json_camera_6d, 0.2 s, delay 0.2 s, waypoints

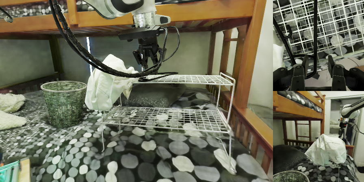R 61 -80 644, 15 90 40, 85 8 -52, 39. Camera 538, -4 -96 -29
{"arm": {"position": [0.061, -0.080, 0.644], "rotation": [0.499, -0.418, 0.759, 0.853, 0.081, -0.516], "gripper": 0.039}}

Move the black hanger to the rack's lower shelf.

{"arm": {"position": [0.064, -0.082, 0.646], "rotation": [0.489, -0.428, 0.760, 0.858, 0.077, -0.508], "gripper": 0.039}}
